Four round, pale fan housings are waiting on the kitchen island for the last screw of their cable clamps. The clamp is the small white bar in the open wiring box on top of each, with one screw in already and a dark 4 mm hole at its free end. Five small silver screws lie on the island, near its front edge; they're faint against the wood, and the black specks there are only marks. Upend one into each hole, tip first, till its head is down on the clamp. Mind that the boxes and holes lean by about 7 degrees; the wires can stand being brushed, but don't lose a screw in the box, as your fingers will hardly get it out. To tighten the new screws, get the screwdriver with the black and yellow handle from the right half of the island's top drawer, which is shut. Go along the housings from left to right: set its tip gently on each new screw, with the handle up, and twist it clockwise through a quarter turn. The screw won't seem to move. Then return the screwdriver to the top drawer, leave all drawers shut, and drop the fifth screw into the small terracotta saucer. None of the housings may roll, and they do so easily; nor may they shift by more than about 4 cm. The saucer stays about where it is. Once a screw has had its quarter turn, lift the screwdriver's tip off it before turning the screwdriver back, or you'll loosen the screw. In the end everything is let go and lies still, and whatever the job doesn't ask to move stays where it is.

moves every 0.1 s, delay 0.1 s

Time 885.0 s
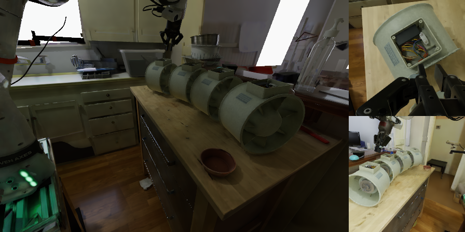C527 R492506482483588544594502533021e415463373

R489496452487495486500
R488502449486494484500
R487507446485492481500
R486509446486490479500
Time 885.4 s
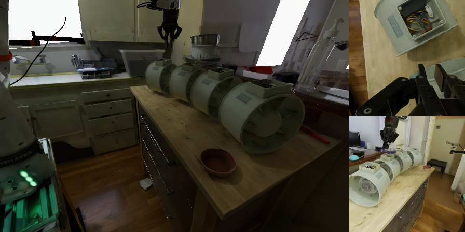C527 R492503469495595530593493537021e408457368

R484513448488489478500
R483518449489487478500
R481524451490486478500
R480528452491484478500
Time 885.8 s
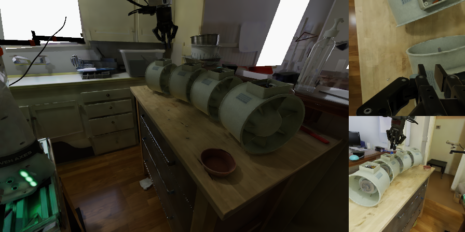C527 R491506458514598517587480546021e398451360

R479532455492482479500
R478534458492481479500
R478536461493480480500
R477537464493479481500
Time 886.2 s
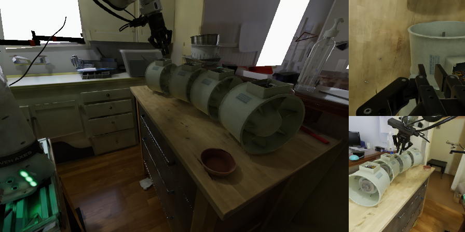C527 R490513448533594511574467559021e388447351

R478538466493477483500
R480538468492477484500
R483538470492476485500
R486538471492475485500
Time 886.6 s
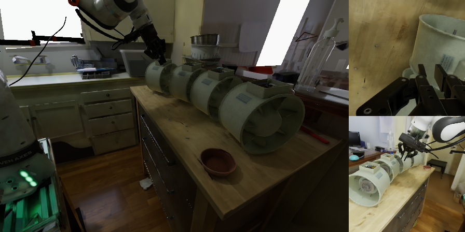C527 R487523442547587511555461574021e382445344

R489538472491475486500
R490537473490475487500
R491536475490475488500
R493534478490474488500
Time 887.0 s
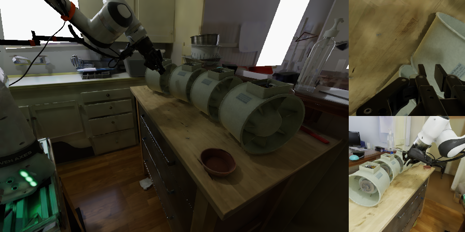C527 R487534436557581514532462587021e380445342

R495534479489474489500
R496534481488475490500
R499535484488476491500
R501536487488476491500
